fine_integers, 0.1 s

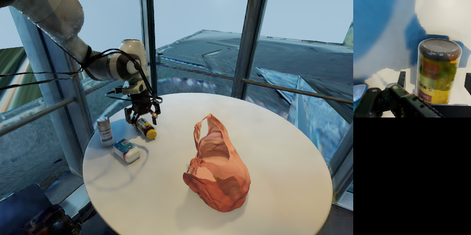R 608 172 29, -4 -19 -98, 97 -24 0, 81. Camera 163 -389 525, 64 56 -53, 67 -75 1
60768,17248,2881,23704,18509,-2303,8119

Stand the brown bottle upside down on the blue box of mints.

60719,17181,2309,23689,18544,-2283,8043
